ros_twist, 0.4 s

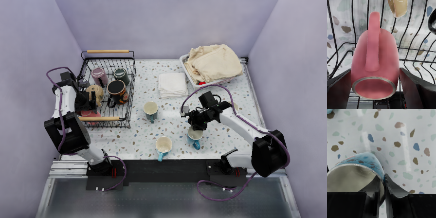R 190 -144 79, 4 55 -83, 98 -18 -7, 8. L 270 412 118, 22 2 -98, 15 -99 1, 74. Camera -183 2 957, 49 1 -87, -1 -100 -1

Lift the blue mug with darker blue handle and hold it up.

right_twist: {linear: {x: -0.007, y: 0.004, z: 0.014}, angular: {x: 0.02, y: 0.03, z: 0.00}}
right_gripper: {position: 0.000}
left_twist: {linear: {x: -0.008, y: -0.004, z: -0.020}, angular: {x: -0.01, y: 0.01, z: 0.00}}
left_gripper: {position: 0.034}
